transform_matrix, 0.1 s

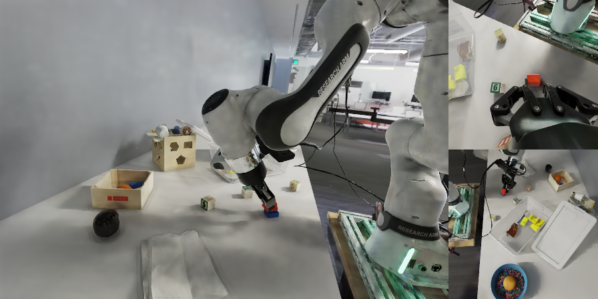R 360 46 41, -38 -42 -82, -58 80 -14, 34. Camera 357 616 358, 23 -93 -29, -96 -27 8
matrix: -0.719 -0.580 -0.384 0.360 -0.424 0.803 -0.419 0.046 0.551 -0.138 -0.823 0.041; gripper: 0.034

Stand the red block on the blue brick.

matrix: -0.719 -0.573 -0.393 0.356 -0.427 0.811 -0.400 0.050 0.548 -0.120 -0.828 0.039; gripper: 0.000
